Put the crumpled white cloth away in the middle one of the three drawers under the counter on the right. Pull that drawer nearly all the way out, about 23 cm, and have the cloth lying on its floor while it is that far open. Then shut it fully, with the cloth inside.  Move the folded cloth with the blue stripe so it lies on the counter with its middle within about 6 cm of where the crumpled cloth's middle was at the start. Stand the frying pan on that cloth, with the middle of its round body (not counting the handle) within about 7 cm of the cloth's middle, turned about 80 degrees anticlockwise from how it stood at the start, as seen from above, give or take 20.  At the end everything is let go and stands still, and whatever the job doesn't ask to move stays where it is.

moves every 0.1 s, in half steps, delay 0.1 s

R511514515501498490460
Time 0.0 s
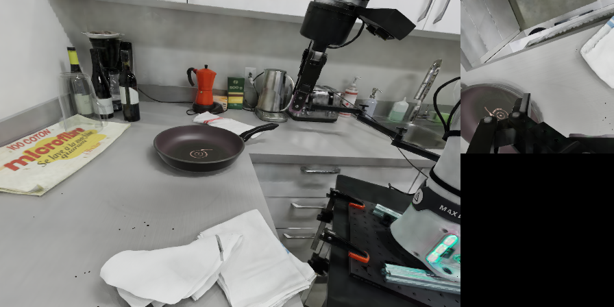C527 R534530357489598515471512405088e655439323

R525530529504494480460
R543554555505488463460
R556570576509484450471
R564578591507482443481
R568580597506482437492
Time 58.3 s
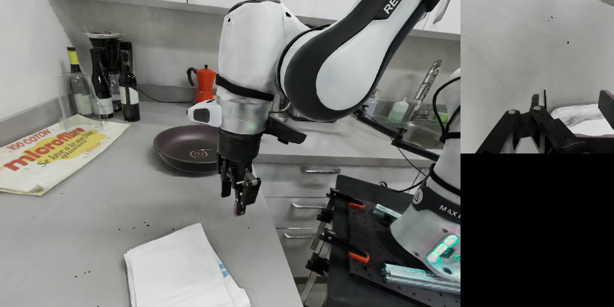C527 R509576346501600500539499408059e595434343

R483454656497534497500
R476454655496534499500
R475456657496534499500
R475462660496536499500
R475466662494536500500
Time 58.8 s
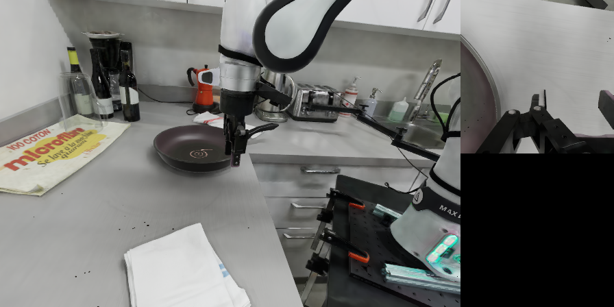C527 R508568373501600497519497402059e598434348

R477476667492538501500
R477486669490538499500
R480498672487540500500
R480504675487540500500
R484514677483542501500
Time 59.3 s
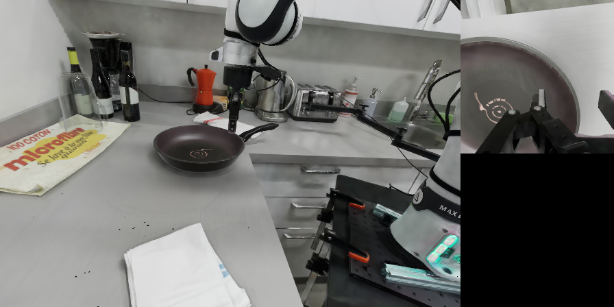C527 R507560406498600491492491401059e595436356

R485518681482542503500
R490526683481544504500
R491532684481544504500
R494536681478544505500
R494538678478544505500
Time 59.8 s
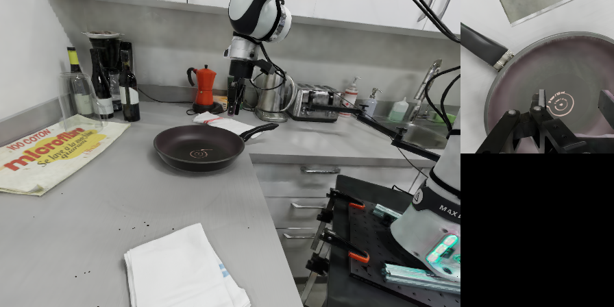C527 R508559433490598481468479408059e588442367

R491536663481538504500
R491536647483534504500
R490534623487528502500
R490532607489526501500
R489530575490520499500
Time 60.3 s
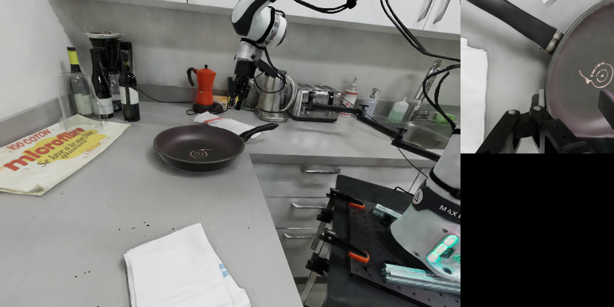C527 R510561458481595474450468419059e582453382

R489526551494514498500
R491524532497510497500
R492522522497508497500
R494520519497508497500
R497520519497508497500
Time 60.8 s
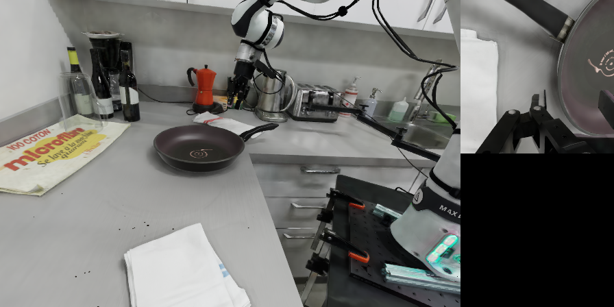C527 R508562464479594472447465423059e580458387

R499520517497506497500
R500516513
R499508507
hold
R498496499
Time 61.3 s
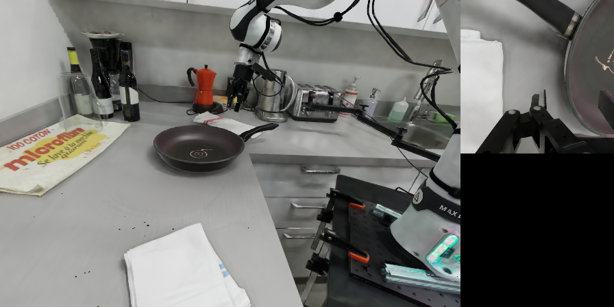C527 R508565466480594472444465425059e579461389

R500494497
R501496496
R504498495
R504498495
R505498497
R505498497
R505498497
R504498495
R497522485
R489546475
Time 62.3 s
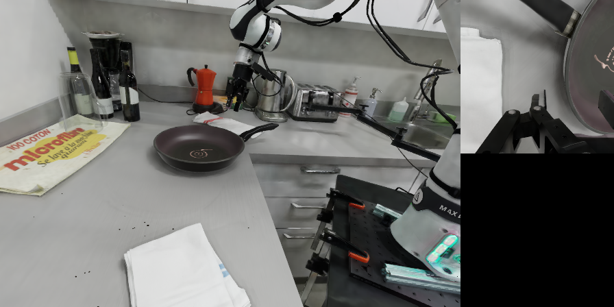C527 R508565466479594471445465425059e579462389

R481578463
R474602460
R472608465
R475606471
R479588482506502502500
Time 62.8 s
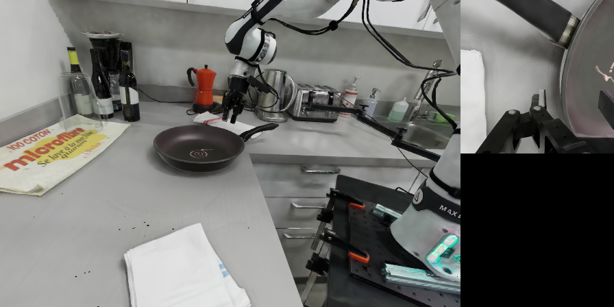C527 R505578459480593470445464425059e577463389

R482574490506502502500
R484560494506500502500
R485552496506500502500
R490536499506500502500
R492526504
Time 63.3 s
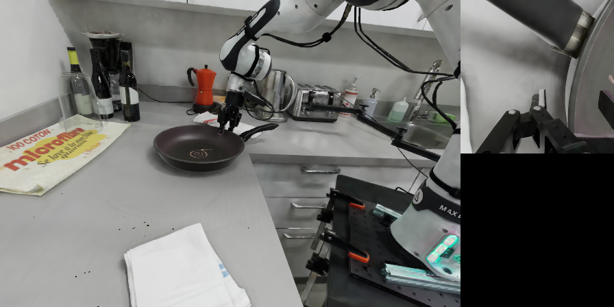C527 R502589455480593470444464426059e574467390

R493516505
R495512506
R495512506
R495512506
R496512505
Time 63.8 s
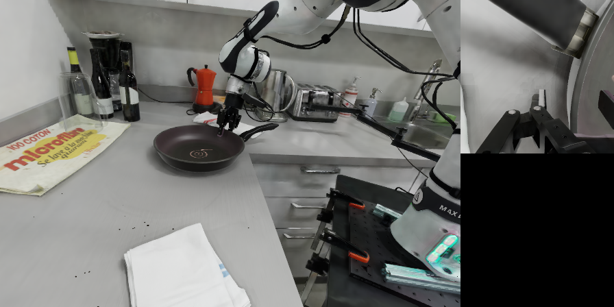C527 R502590455479593471443464426059e574468390

R499510502
R502508501
R503502503
R503500503
hold
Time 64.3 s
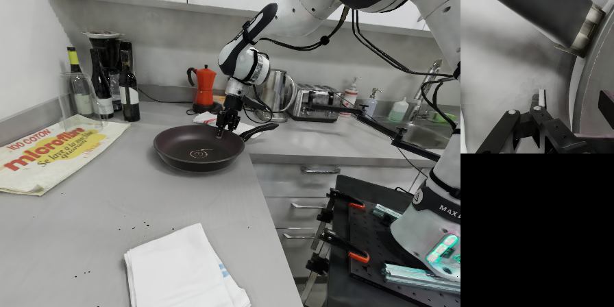C527 R501592456479594472444465425059e573468390

hold
hold
hold
R498498499500500500460
R497498497500500500460
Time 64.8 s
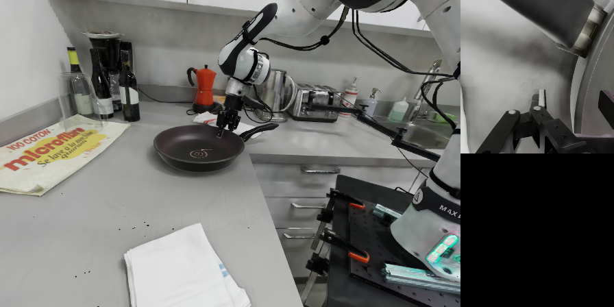C527 R502592456479594472444465425058e573468390

R498498499500500500460
R498498499500500500460
R500498500500500500465
R500498500500500500475
R500498500500500500486
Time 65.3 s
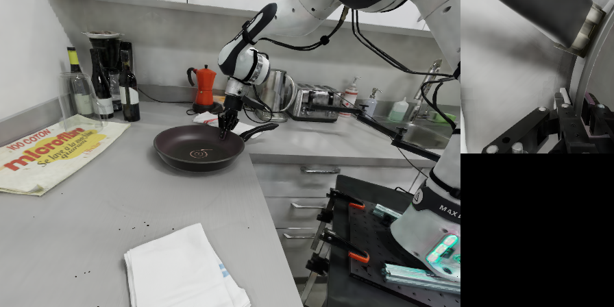C527 R501592456479594472444466425011e573468390

R498498499500500500494
R498466499496500502494
R498436499495500503494
R498404499492500506494
R498378499489500507494
R498394499490500505495
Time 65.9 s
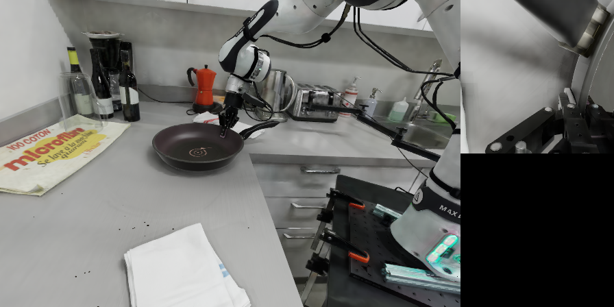C527 R501587456478594472445465425006e574467389

R500414494490500505495
R498436493492500504495
R499452492493500502495
R499458492493500502495
R499458492493500502495
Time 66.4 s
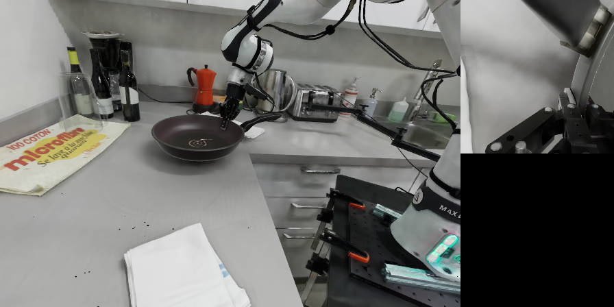C527 R501581456477593471445463425006e576464388

R498460493493500502495
R497466497
R496478499
R496494499
R497506500
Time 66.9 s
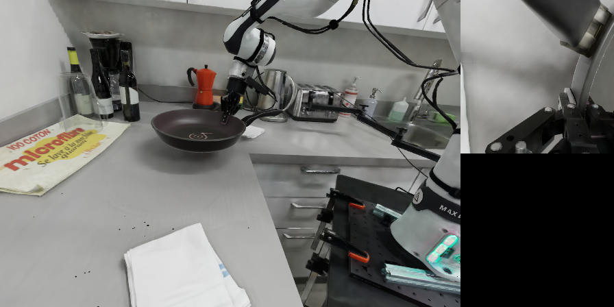C527 R501575456476592468446460426006e577462388

R498510499
R499510502
R499510502
R500510503
R499508504
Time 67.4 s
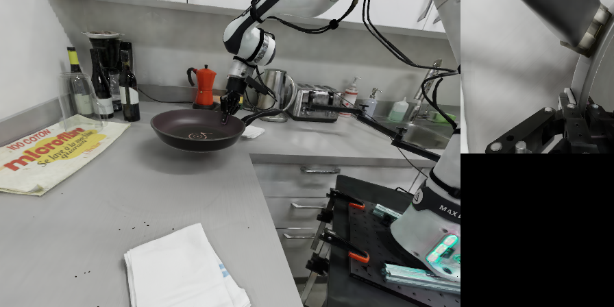C527 R501575455476592468446460426006e578462388

R499504504
R498500506
R498498506
R498498506
R499500504
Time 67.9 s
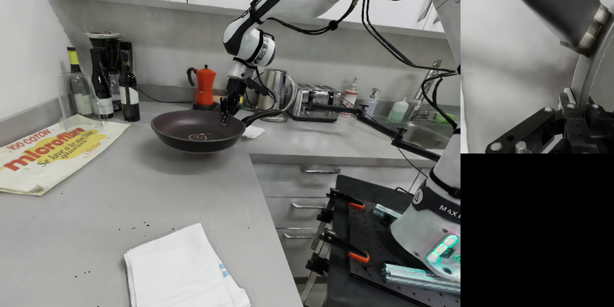C527 R501576455477592467446460426006e577462388

hold
R492500472500490500495
R484498442500480500495
R472494400500464500495
R467490365500454500495
R471486342500446500495
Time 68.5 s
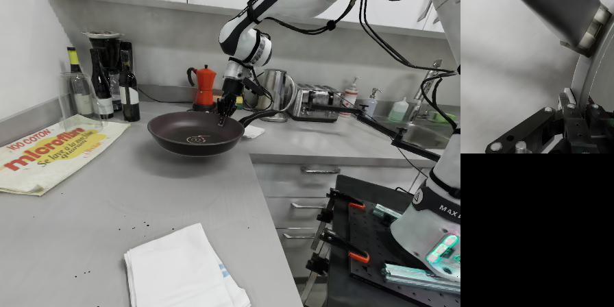C527 R497577449480592466453461421006e576462387

R477480332500444500495
R486476331500444500495
R492474333500444500495
R495476336498446499495
R495480339498446499495
